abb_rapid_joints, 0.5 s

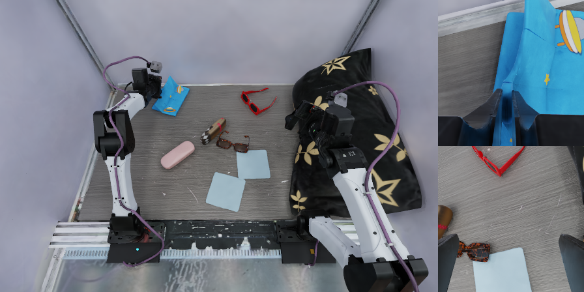R joints 4 53 51 -23 3 24, 315 -277 260, 91 1 -41, -15 -92 -35, 89. L joints 0 137 107 -1 8 12, 647 295 81, 85 -13 -51, -21 -97 -11, 9. Camera -115 -8 856, 50 1 -87, -1 -100 -2
T_ROB_R: MoveAbsJ [3.6,52.6,51.1,-23.0,2.8,24.2], vmax, fine, tool0;
T_ROB_R: g_MoveTo 89.4;
T_ROB_L: MoveAbsJ [0.2,137.0,107.1,-1.4,7.6,12.2], vmax, fine, tool0;
T_ROB_L: g_MoveTo 9.2;

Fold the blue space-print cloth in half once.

T_ROB_L: MoveAbsJ [0.7,138.7,105.9,-1.8,8.6,14.8], vmax, fine, tool0;
T_ROB_L: g_MoveTo 0.0;
